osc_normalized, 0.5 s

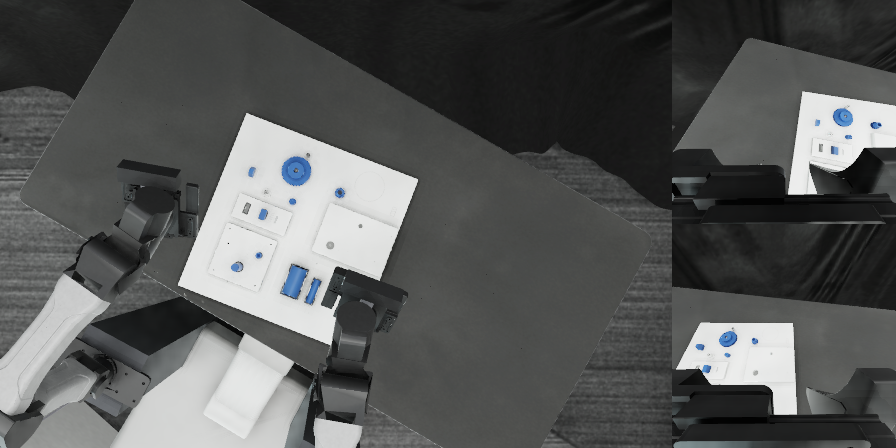R 408 -134 163, 73 10 -68, 13 -99 -1, 74. L 376 236 160, 58 20 -79, 31 -95 -1, 74. Camera 442 -57 1194, 4 2 -100, 47 -88 0

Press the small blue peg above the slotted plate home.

[-0.171, -0.276, 0.107, -0.013, 0.038, -0.073, -1.00, 0.140, -0.314, -0.085, -0.022, 0.062, -0.100, -1.00]
